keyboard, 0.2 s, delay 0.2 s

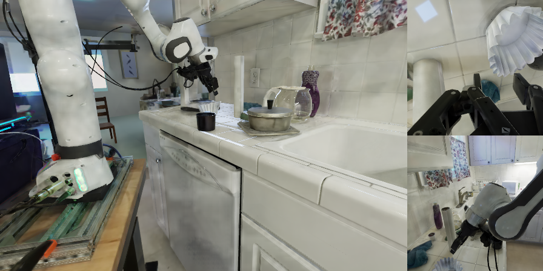R 44 73 1001, 35 83 43, -50 -22 83, 40. Camera 198, -1 28 96, 100 3 0

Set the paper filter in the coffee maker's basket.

> d5 f22 w7 x1
